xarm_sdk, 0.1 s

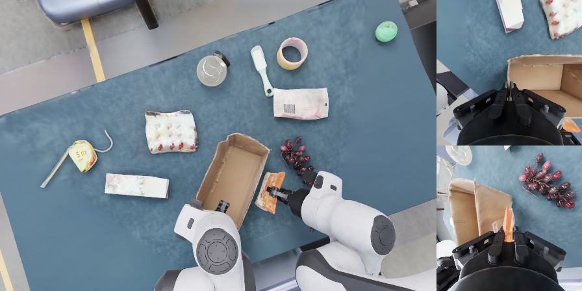R 369 -86 107, 30 37 -88, -53 -70 -48, 14. L 346 96 131, -2 2 -100, 76 -65 -3, 5. Camera 483 48 952, 7 -3 -100, -30 -95 0
right.set_servo_cartesian([369.4, -85.8, 106.8, -151.6, -0.8, -37.6])
right.set_gripper_position(142)
left.set_servo_cartesian([345.5, 95.6, 131.0, -178.3, -0.2, 49.7])
left.set_gripper_position(49)

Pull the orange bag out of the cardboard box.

right.set_servo_cartesian([364.6, -92.8, 127.9, -153.1, 6.5, -42.2])
right.set_gripper_position(141)
left.set_servo_cartesian([346.4, 95.4, 144.4, -178.3, -0.3, 49.6])
left.set_gripper_position(449)
